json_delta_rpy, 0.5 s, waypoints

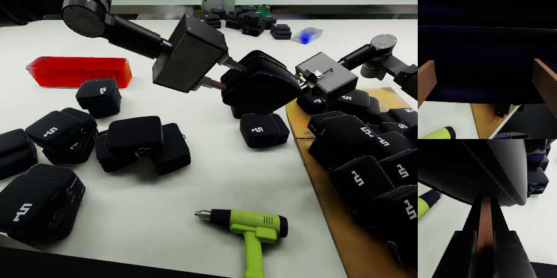R 630 -155 268, -36 83 -43, 91 42 4, 0. L 549 0 370, 39 -77 -51, -16 -60 78, 61. Base. Head 6 47. Camera 132 8 612, 68 8 -73, 11 -99 0

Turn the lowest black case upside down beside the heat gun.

{"right": {"position": {"x": -1.0, "y": 1.6, "z": 2.9}, "rotation": {"roll": 0.3, "pitch": -0.1, "yaw": 0.3}}, "left": {"position": {"x": 0.8, "y": -1.4, "z": -1.5}, "rotation": {"roll": -13.4, "pitch": 47.8, "yaw": 25.4}, "grip": 0.82}, "base": {"forward": 0.0, "left": 0.0, "turn_left": -0.3}}
